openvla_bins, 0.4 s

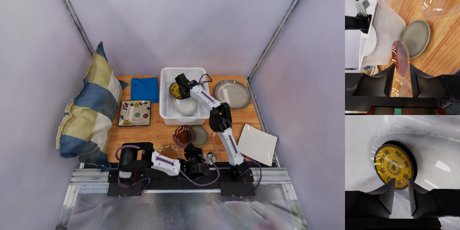R 77 -154 1125, 17 -10 98, 30 95 5, 34. L 113 181 912, 34 -59 73, 46 78 42, 34. Camera 963, 1 -51 -86

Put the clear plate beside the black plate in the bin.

129 128 124 129 128 128 100 128 128 128 127 129 128 99
